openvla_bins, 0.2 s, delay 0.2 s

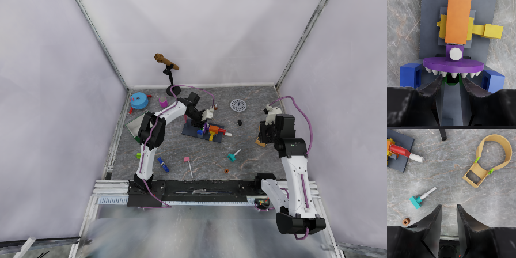R 334 26 813, -2 -27 96, 100 -8 0, 23. L 56 -22 1055, 67 45 59, -17 87 -47, 20. Camera 971, -5 -50 -87

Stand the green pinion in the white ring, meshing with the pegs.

128 128 128 128 128 128 69 128 129 128 128 128 128 0
